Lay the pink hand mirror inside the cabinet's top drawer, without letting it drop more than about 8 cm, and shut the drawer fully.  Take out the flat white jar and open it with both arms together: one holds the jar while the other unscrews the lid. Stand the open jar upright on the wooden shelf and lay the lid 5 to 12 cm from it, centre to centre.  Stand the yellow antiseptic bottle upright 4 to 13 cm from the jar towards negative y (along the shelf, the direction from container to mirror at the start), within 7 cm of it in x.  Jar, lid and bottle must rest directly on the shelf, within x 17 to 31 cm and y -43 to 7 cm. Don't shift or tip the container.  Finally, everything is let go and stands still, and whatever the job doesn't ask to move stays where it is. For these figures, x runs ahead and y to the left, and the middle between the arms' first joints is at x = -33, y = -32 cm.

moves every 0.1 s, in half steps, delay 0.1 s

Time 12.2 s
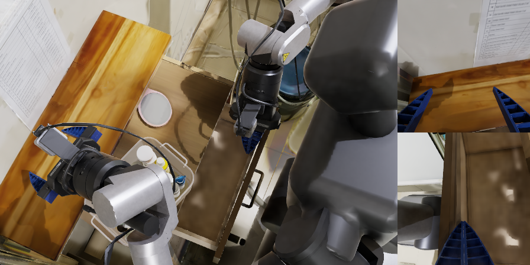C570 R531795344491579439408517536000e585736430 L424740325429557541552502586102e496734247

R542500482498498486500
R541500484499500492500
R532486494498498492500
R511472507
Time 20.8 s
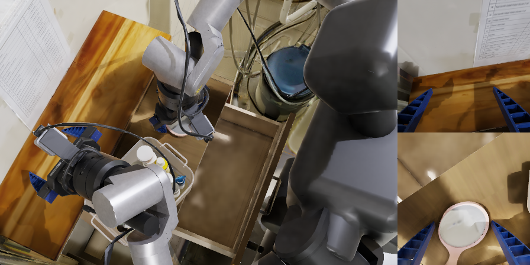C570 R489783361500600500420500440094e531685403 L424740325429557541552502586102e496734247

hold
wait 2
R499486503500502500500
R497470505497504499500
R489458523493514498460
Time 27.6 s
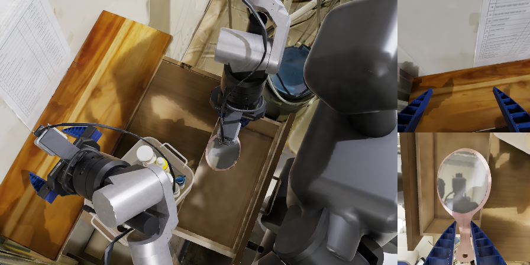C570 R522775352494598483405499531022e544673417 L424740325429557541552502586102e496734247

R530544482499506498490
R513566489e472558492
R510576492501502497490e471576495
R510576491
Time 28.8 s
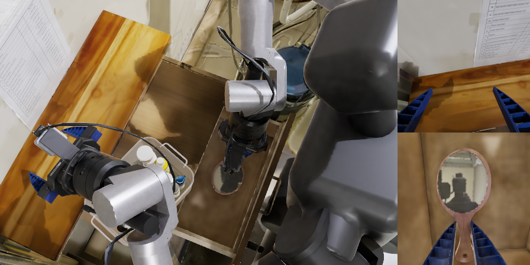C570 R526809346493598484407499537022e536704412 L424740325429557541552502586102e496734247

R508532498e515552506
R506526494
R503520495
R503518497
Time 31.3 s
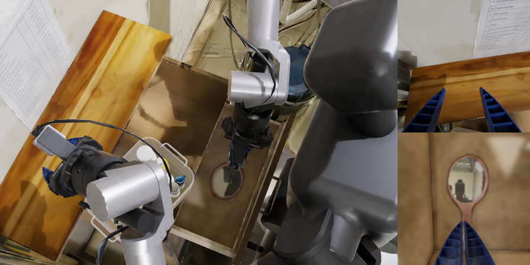C570 R528807347494597478405501533001e543708420 L427741323435567537550501586057e492726245

R516434510475486508500 L519506487492498482500e484428482
R514452512483492506500 L510502486492498488500
R518454511480492504500 L511502488491498486500
R527442510473486507500 L521506487489496480500e489434497
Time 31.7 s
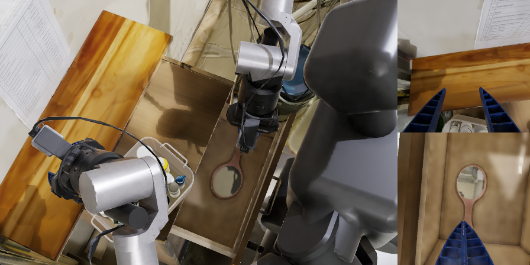C570 R531796349493593464403502524000e554701430 L431742321443575533549500587056e489715243

R540442519471488507500 L520502483489494478500e488424496
R551450515469490508500 L520502483487496479500
R535476510482498504500 L511500490492498490500
R541488510484502501500 L511502490495498491500
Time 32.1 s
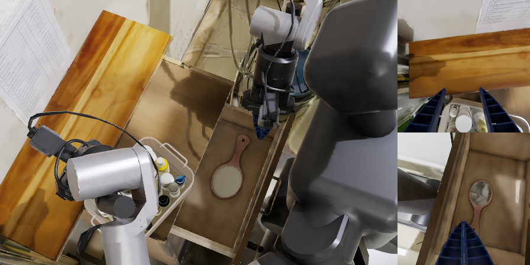C570 R539786351492584446401500515000e572694440 L435743318454585525547500588056e487703243

R559484502476496504500 L517506488492498484500e499458503
R558490508479500501500 L513502489493498485500e497456505
R557494507479502501500 L511500488492496488500
R566494503475502502500 L517504488491496486500
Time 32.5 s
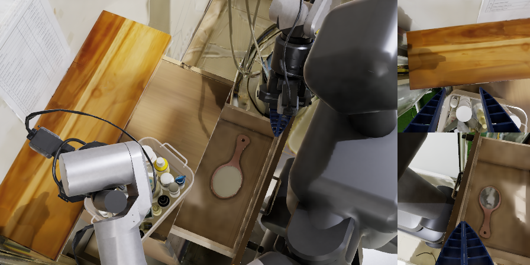C570 R549783351492574434401499512000e586691442 L438744316462590521546499589056e487697244

R567498505479504499500 L515504489493498485500
R563514505479506499500 L517504486493498485500
R563528505477508501500 L520504483490496482500
R548528505483508499500e547524495 L515502487491498486500
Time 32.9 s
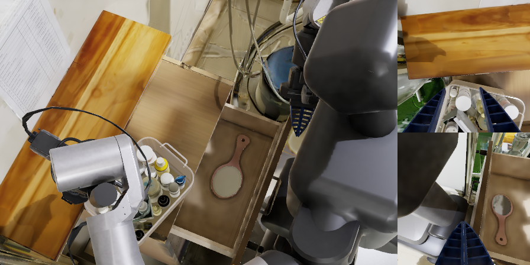C570 R561783351490562422401499512000e599692443 L442746314472595515544499590056e486691246

R531548505489512497500e530542496 L514502485491498486500
R515566501493514498500 L522506482490496482500
R508548498497510499500 L515502487494496487500
R483522506497514499500 L515502487494498487500
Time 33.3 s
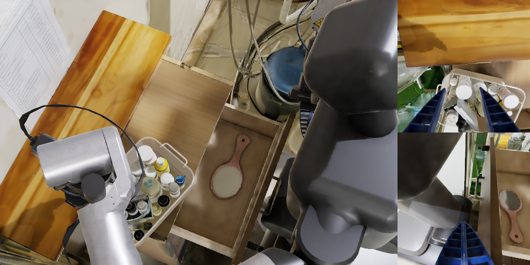C570 R567792351485556419402500519000e605699442 L446747312483598509542499591056e486685249

R458508514496522501500 L523506482489496480500e504462518
R443508519497530503500 L527506479487496479500
R435510521499536503500 L525504481489496480500
R432512524499538503500 L515502489494498487500
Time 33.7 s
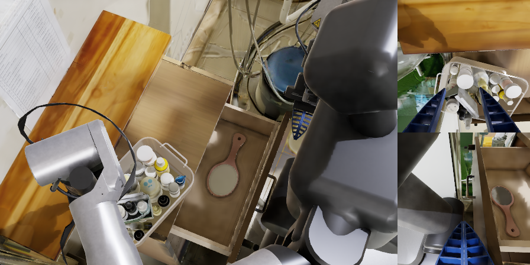C570 R559794353471553420406501535000e609704441 L451748308496600502540499592056e487679252

R437508521497536503500 L503500495
R437508521497536503500 Le507476508
R435508521497538503500 Le509472508
R436508523497538505500 L497498497
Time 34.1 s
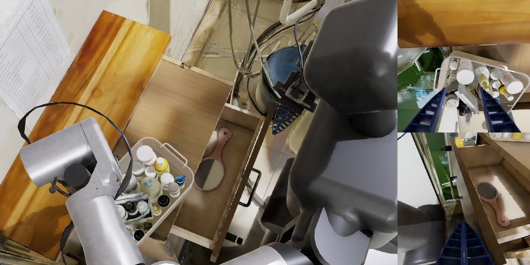C570 R546796357451551429418500558000e616710438 L452748307500600500540500592056e488675254

R438506522497538505500
R440506522497538503500
R441504519495536504500 Le507478508
R440504517496536506500 Le507478508
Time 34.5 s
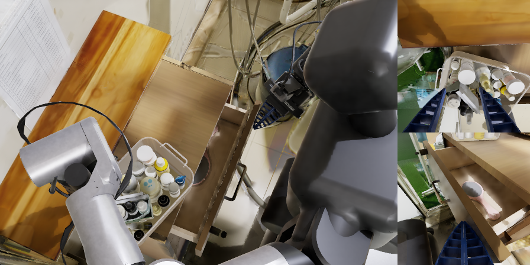C570 R535798360433548444436500577000e625720430 L452748307500600500540500592056e488674254

R439504520498538507500
R440504522498538507500
R442504521497538505500
R447504519497536505500
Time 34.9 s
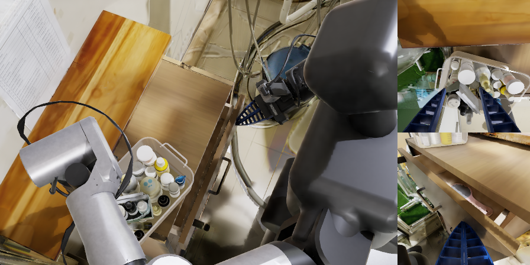C570 R525799363420544459455500589000e633732419 L452748307500600500540500592056e489672255

R453502517497530505500e507548439
R463502514499524503500e500536454
R470502512501514502500
R475498508499508503500
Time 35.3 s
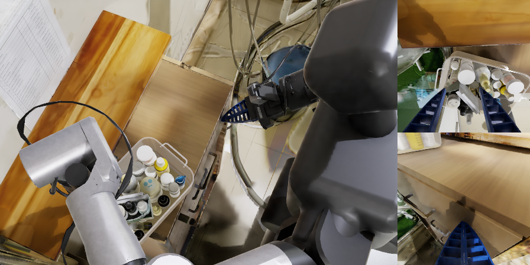C570 R515800366412542478476501597000e635742405 L452748307500600500540500592056e489672255

R478498511
R479498513501504502500
R481498513
R480498511503506501500
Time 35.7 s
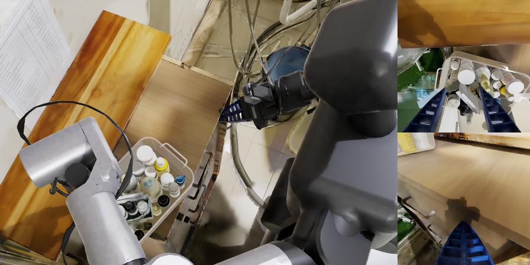C570 R512800367411541480479501598000e633745403 L452748307500600500540500592056e489671255

R480498511503506501500
R486496509
R492496507
R496496506
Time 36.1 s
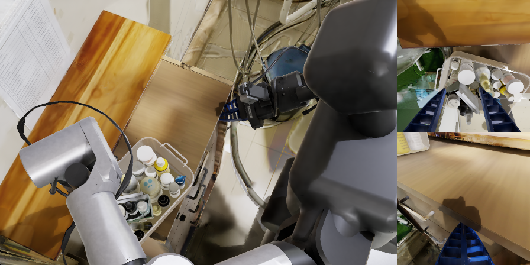C570 R510800368411541482481501598000e632746402 L452748307500600500540500592056e489672255

R496496506
R496496506
R496496506
R496498506
R496498506
R496496506
R504494505501498502500 L502514506
R512492504499498504500 L502530512
R525492505500496506500 L502552508
R534496501499496504500 L501562504
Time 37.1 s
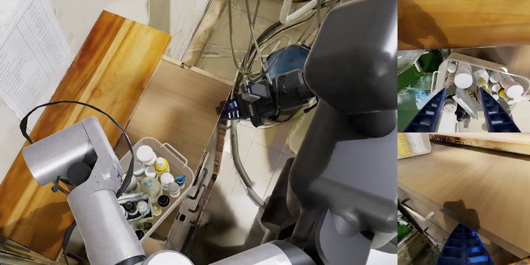C570 R510799369410539481480500598000e633745402 L452750309500600501540499592056e488672256

R539492504497494505500 L504554499
R539484504498492507500 L503542497
R536476507499494509500 L501522497
R533466504496494512500 L501510497
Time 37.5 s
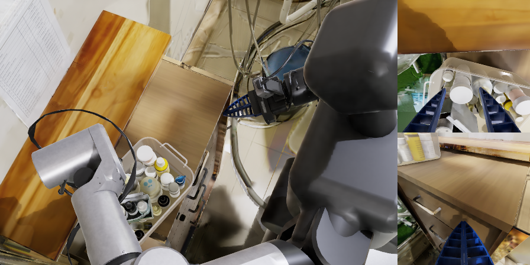C570 R517795369409533476475501597000e640740400 L452761309500600501540499592056e487676257

R528460503496492514500 L499502498498500501460
R527460504498492513500 L499502498498500501460
R518456505497494511540 L499502498500500500460
R512454504497496509540 L499500498500500500464
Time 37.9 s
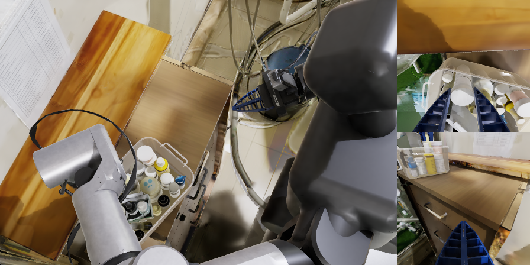C570 R522787370407523470470500595005e645735399 L452762309500600500540500592038e487676257

R501452504496496508540 L499490498500500500464
R495452504496496508525 L499480498500500500464
R490450503498498507512e502490508 L500454500
R486452502e501490510 L501436502
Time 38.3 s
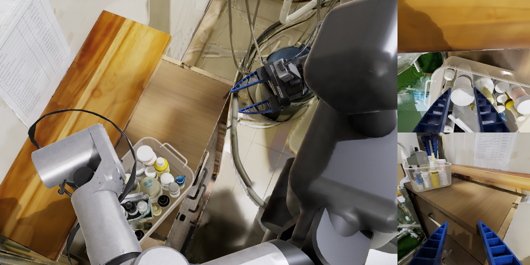C570 R522777370407517467467501594052e647731401 L453759309500600499540500592037e487675257

R484454503499498504500 L496422512
R484452501499496504500 L493418517
R490470501 L495450516
R497488499 L499482509
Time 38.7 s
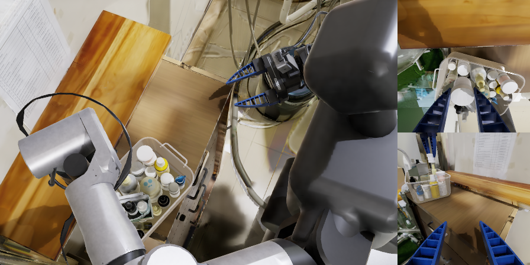C570 R519769371407514467467501594054e646730404 L452746310500600500540500592037e488671258

hold
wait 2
R491496499 L501498510500508500490
R482492497 L500498519500518500490
R470484493500500500500 L501498529500528500490
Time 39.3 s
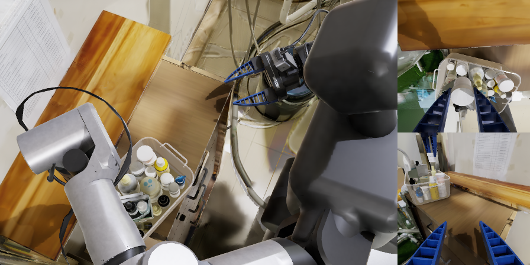C570 R518767372407514467466500594054e645730406 L452744312500600500544500590037e488670260

R465480490501502497500 L501498535500534500490
R463478489 L500498540500538500490
R462476487499498498500 L500498538500538500490
R461478490501500497500 L500500538500536500490
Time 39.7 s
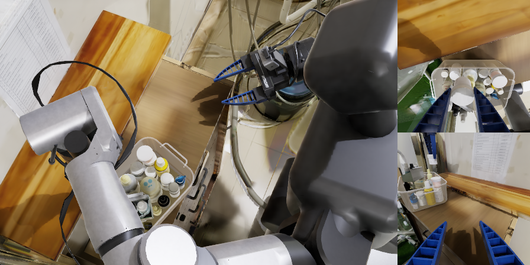C570 R511764371407516468468501595054e639732412 L452744319500600500565500576037e487671266

R460476488 L500500538500536500490
R460478488500500500500 L502500537500536500490e502494537
R461480490501500497500 L502500537500536500490e504492537
R460480488e437504540 L502502537501538502490
